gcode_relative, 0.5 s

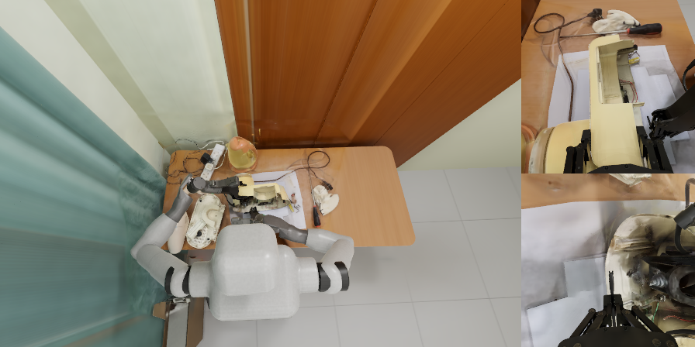R 307 29 43, 43 33 -84, 88 7 47, 4. L 390 56 170, 6 -81 -59, -100 -8 0, 55. Camera 32 -19 1310, 37 -1 -93, -2 -100 0

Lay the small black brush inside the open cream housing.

T1 G91 G1 X16.8 Y7.2 Z-7.1 A0.0 B0.0 C0.0 S0.0
T2 G91 G1 X-0.1 Y0.3 Z0.0 A0.0 B0.0 C0.0 S46.1
